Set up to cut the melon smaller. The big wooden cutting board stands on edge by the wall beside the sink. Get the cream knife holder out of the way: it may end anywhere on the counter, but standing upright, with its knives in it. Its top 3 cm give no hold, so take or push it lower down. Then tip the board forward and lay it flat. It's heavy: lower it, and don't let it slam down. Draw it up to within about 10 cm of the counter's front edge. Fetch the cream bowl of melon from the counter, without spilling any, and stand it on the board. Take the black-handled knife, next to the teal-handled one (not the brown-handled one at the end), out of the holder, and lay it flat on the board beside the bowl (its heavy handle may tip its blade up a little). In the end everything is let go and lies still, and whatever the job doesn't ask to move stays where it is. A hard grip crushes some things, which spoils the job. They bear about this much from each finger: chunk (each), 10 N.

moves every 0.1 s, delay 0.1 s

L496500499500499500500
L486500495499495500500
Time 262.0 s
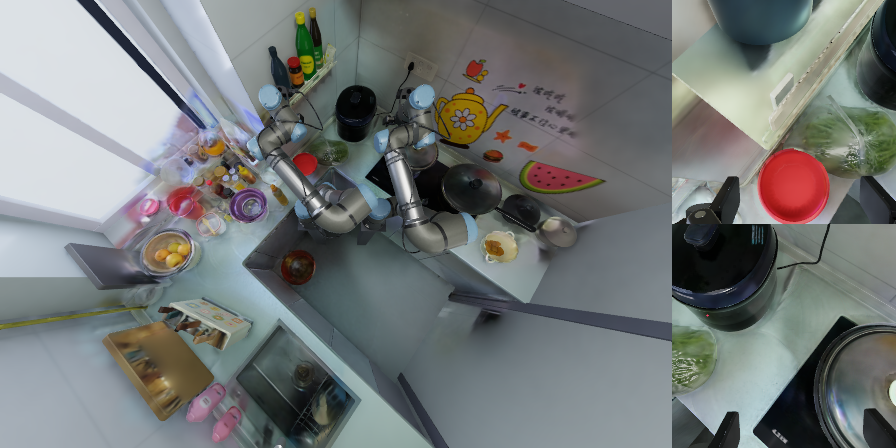C574 R568698435499588548600501501087 L436694438499586551600503498087

L472501488498490500500
L458501479497485500500
L448500471496481499500
L441500462495477499500
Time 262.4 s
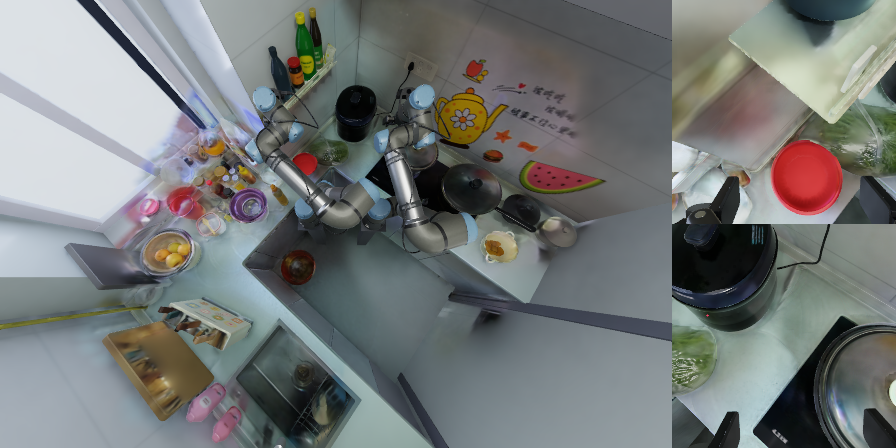C574 R568698435499588548600501501087 L425695433493587548599503511087

L439500453495474498500
L440501444495472498500
L444501437495470497500
L451501432494469497500
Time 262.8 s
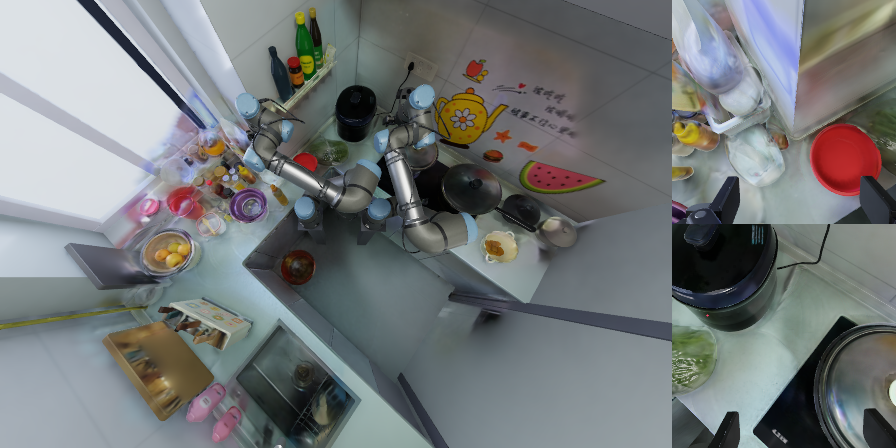C574 R568698435499588548600501501087 L404696415481591538590501543087

L459500429494469496500
L469500430495470496500
L478501432496471495500
L487501438497472496500
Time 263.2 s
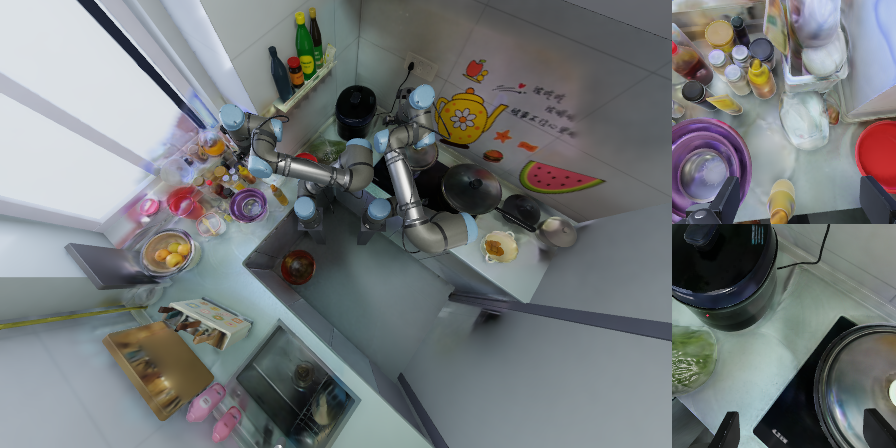C574 R568698435499588548600501501087 L390697389474594522567501574087

L493501444498475496500
L498500453498478496500
L500500462498482496500
L502499473499487497500
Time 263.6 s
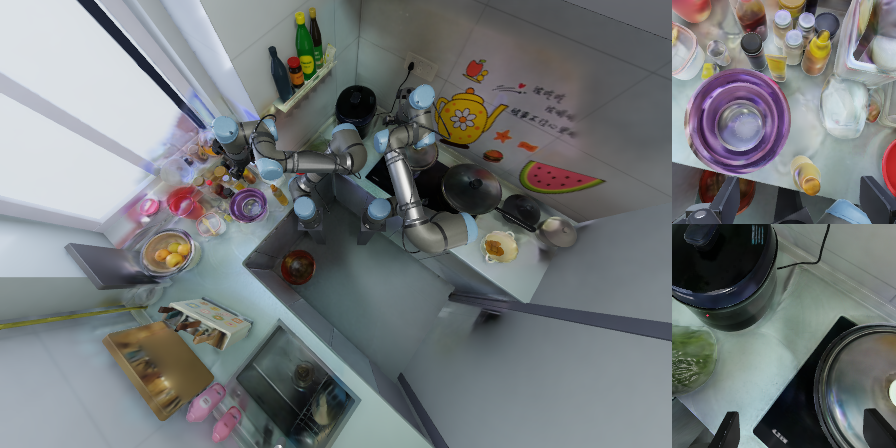C574 R568698435499588548600501501087 L388697369475596512541500591087

L502499484500492499500
L501499493500497500500
hold
hold
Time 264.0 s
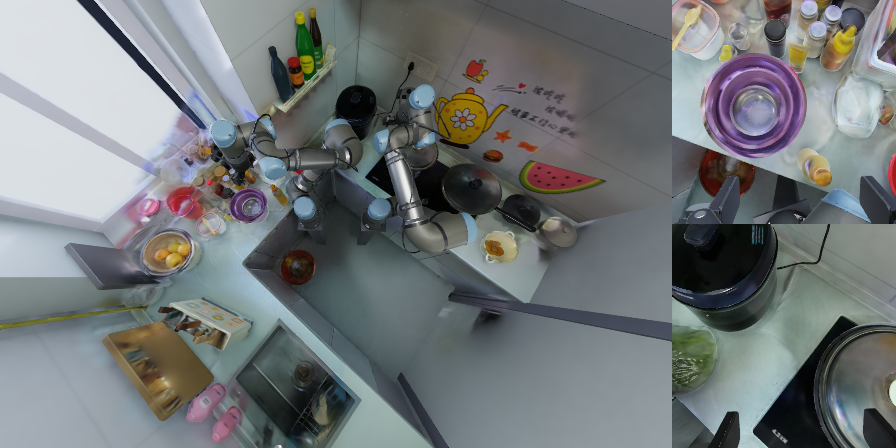C574 R568698435499588548600501501087 L389697364476597509532500595087

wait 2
L500498499
L501492498497501500500
L503482495493503501500
L503471493489505502500
L503461490486506504500
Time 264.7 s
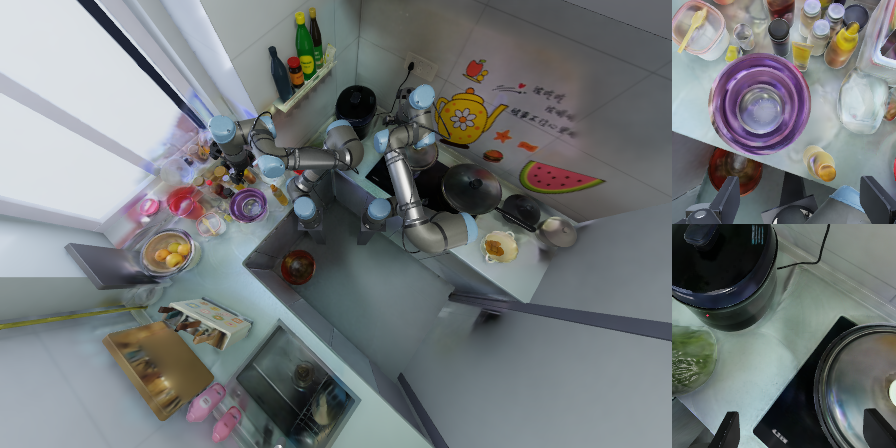C574 R568698435499588548600501501087 L389693362475597504535505594087

L502451489484507506500
L501440488482507508500
L499429488480508511500
L498419489479507514500
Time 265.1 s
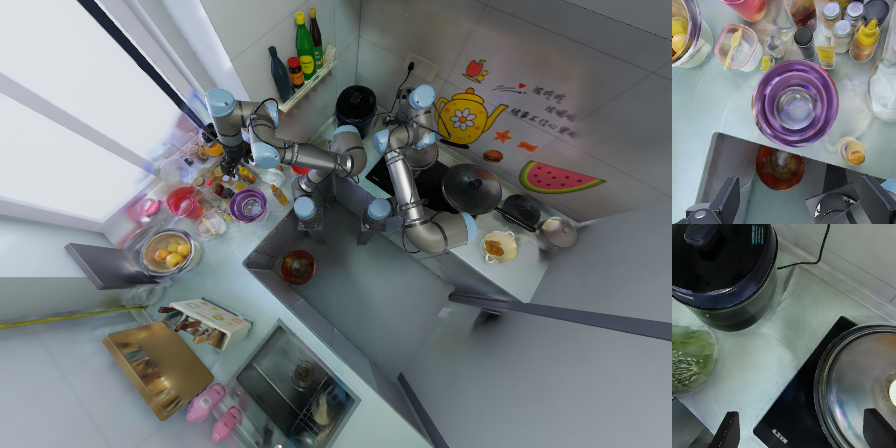C574 R568698435499588548600501501087 L390675358468594486541527587087

L498409490480507517500
L499399492481507520500
L500391493483507523500
L504385495486506527500
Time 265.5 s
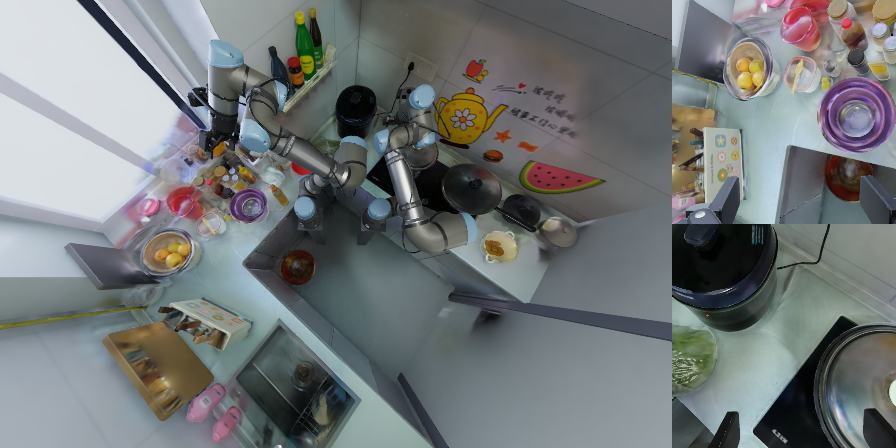C574 R568698435499588548600501501087 L390641355447578467539557572087

L509381496490504529500
L515380496494504531500
L521380492498503531500
L526386487502503531500
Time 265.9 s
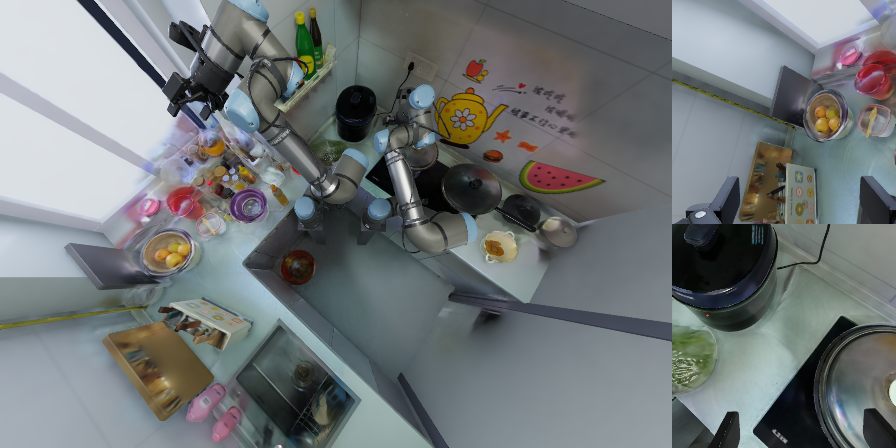C574 R568698435499588548600501501087 L394597353421548462518577562087

L530392481506502530500
L532402474510502529500
L532412466514502527500
L530425460516501524500
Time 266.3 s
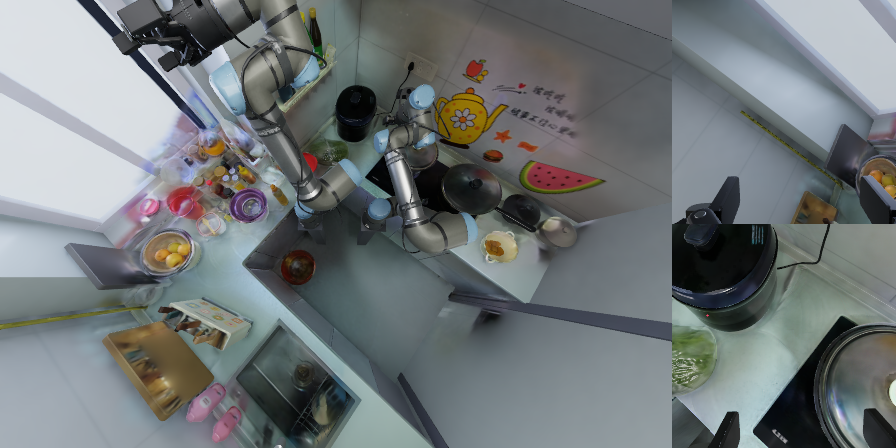C574 R568698435499588548600501501087 L405558346407518467490573567087

L526439455518501520500
L522451451519500517500
L515462451520501514500
L509474452519500511500
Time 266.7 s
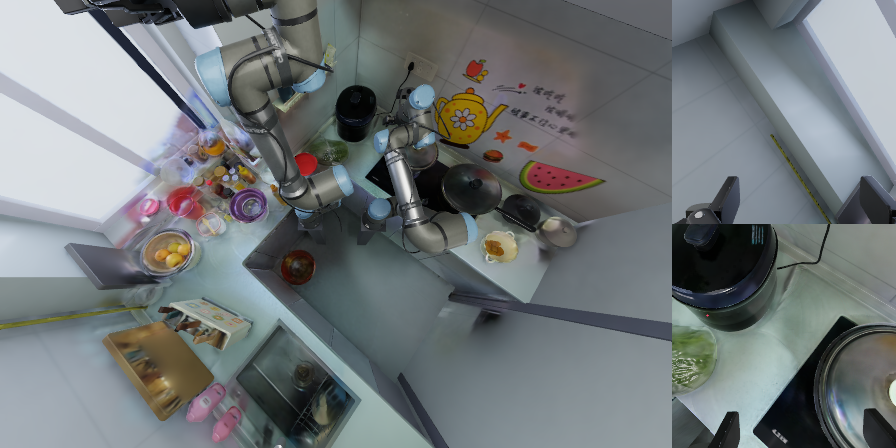C574 R568698435499588548600501501087 L415536329405500469474552581087

L505483455518501508500
L501490459516500506500
L498495465513500504500
L496498473511500503500
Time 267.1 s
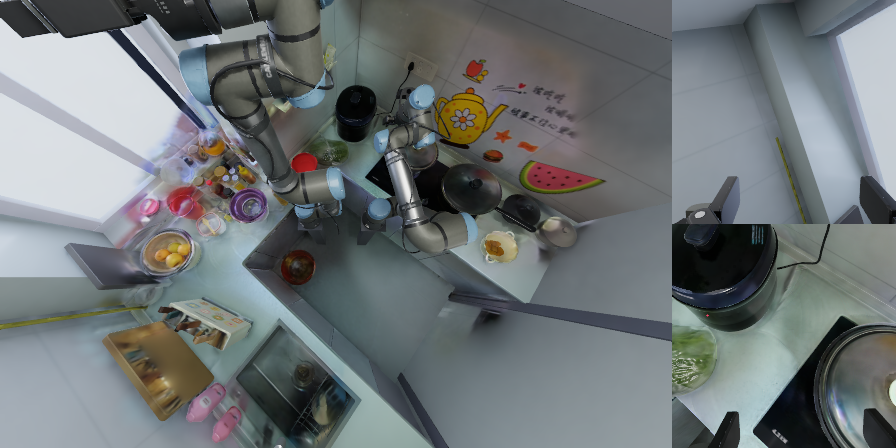C574 R568698435499588548600501501087 L417530313405496469470530590087

L497500479508500501500
L498501487505500500500
L499501495
hold
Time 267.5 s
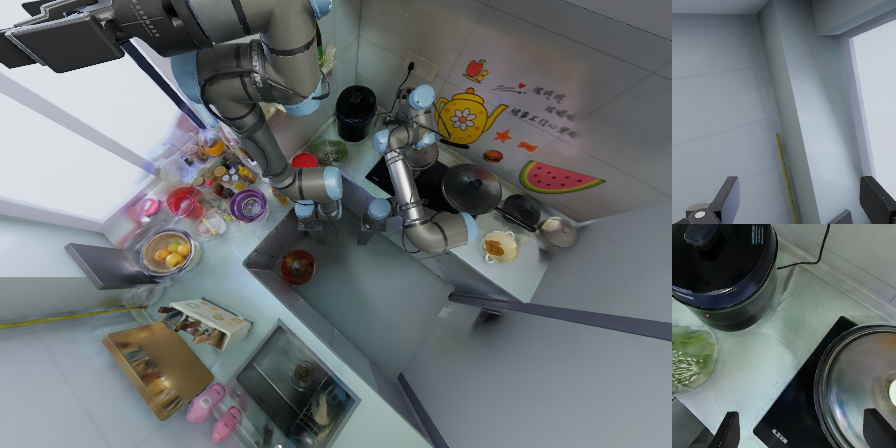C574 R568698435499588548600501501087 L416530306405497469469521593087

hold
hold
hold
L500502488504499501500
L501509455516497502500
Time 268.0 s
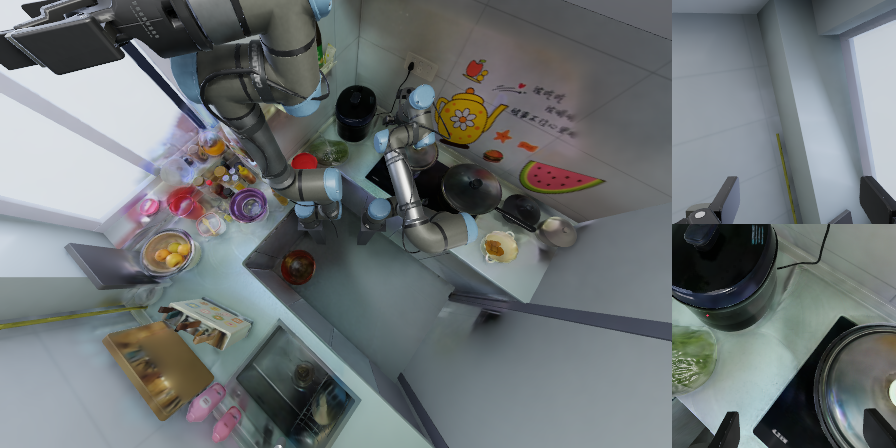C574 R568698435499588548600501501087 L416530306405497469469520593087

L500524409533493503500
L497548367549489503500
L492579345560485502500
L493561395541490500500
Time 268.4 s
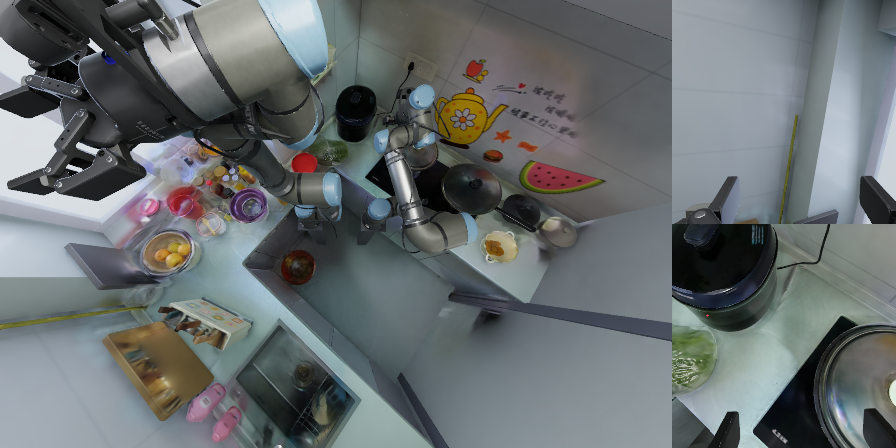C574 R568698435499588548600501501087 L416541271409509461460477589087

L490584396545488498500
L486614395552484494500
L487604407547486495500
L488614428544486491500
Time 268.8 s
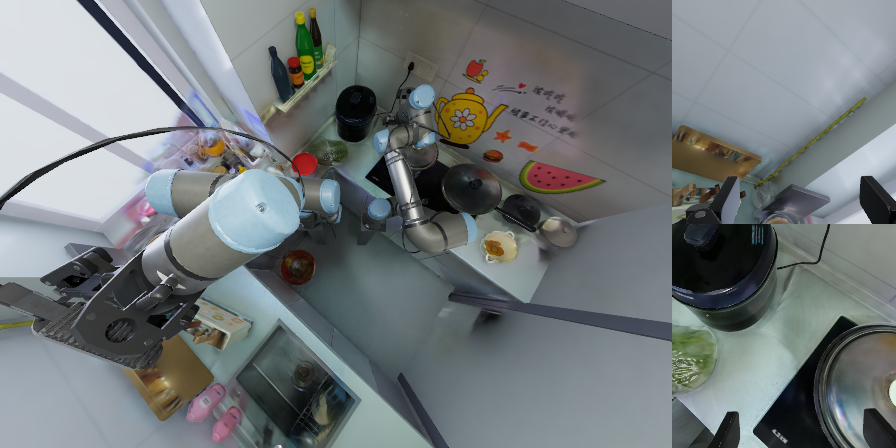C574 R568698435499588548600501501087 L413576229417537459446432549087

L488633438547484487500
L489617448540486488500
L493606470534487487500
L497604482532488486500
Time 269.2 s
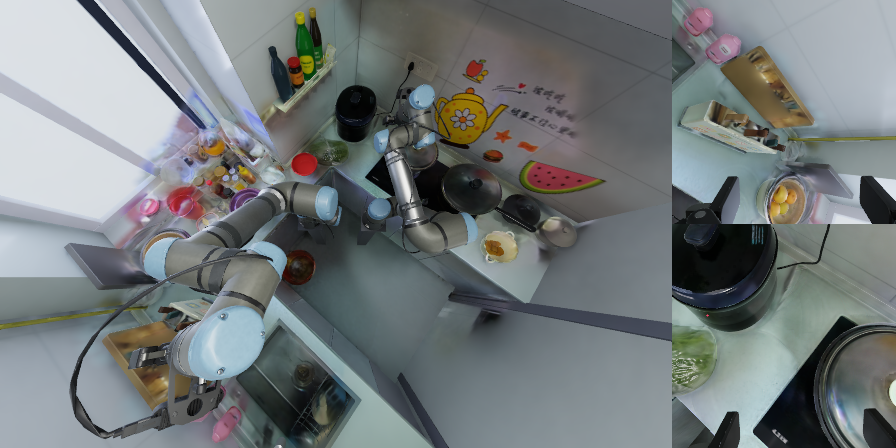C574 R568698435499588548600501501087 L410617209429565472432426501087

L497619485537487482500
L500574495522492488500
L500532499509496494500
L500509500
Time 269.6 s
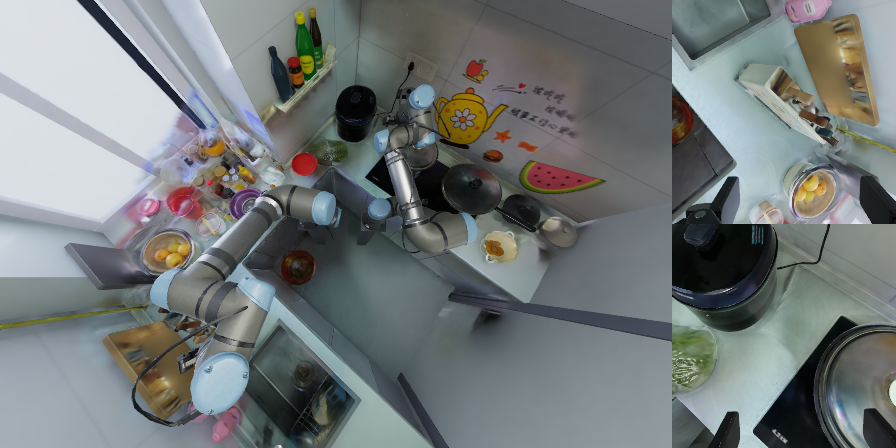C574 R568698435499588548600501501087 L409651204444582491424444467087

hold
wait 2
L498502497501500501500
L493511489503497502500
L486524476506494504500
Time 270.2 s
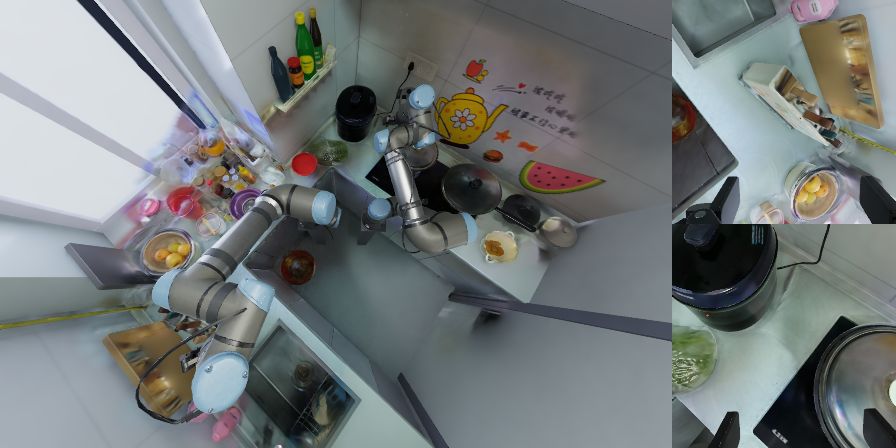C574 R568698435499588548600501501087 L409652204444583491424445466087

L479540464509490505500
L472554456512487506500
L469566452515485507500
L466577451518483508500
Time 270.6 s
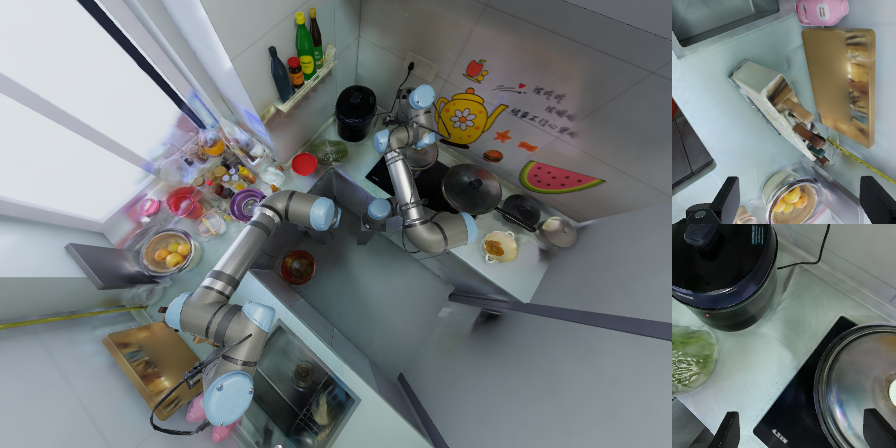C574 R568698435499588548600501501087 L401667191440579493433445450087

L466586454520482509500
L466594460522481509500
L468599468523482509500
L471601477523482509500
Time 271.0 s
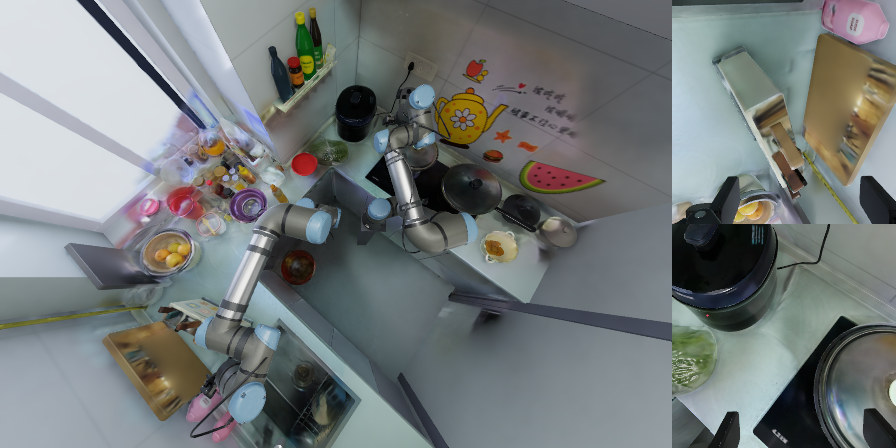C574 R568698435499588548600501501087 L390698174432573497454454424087

L475600486524483508500
L479596496524484508500
L483588503523486507500
L487579510521488506500
